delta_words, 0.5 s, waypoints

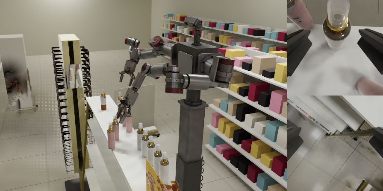R -155 714 2224, -30 95 -12, -83 -20 52, 82. L -148 716 1532, -45 87 -20, -40 0 92, 59. Camera 848, 0 34 94, 100 0 0

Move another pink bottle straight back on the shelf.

R right 0 L right 68 up 56 away 111 tipnear 1 cw 4 tipleft 5 open 1
